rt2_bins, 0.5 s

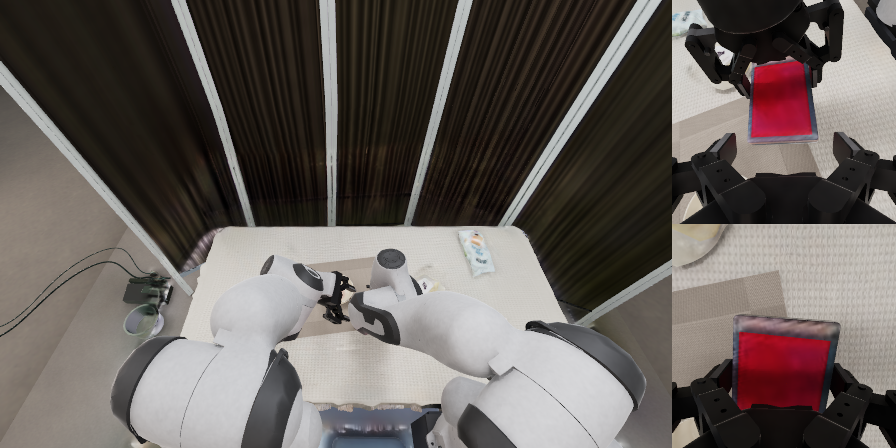R 337 -50 122, 1 -1 -100, -99 11 -1, 81. L 344 47 165, 0 -68 -73, -97 19 -18, 85. Camera -63 73 1067, 64 2 -77, -1 -100 -3

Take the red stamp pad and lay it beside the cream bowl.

0 130 129 129 129 129 124 132 126 121 127 128 128 128 0
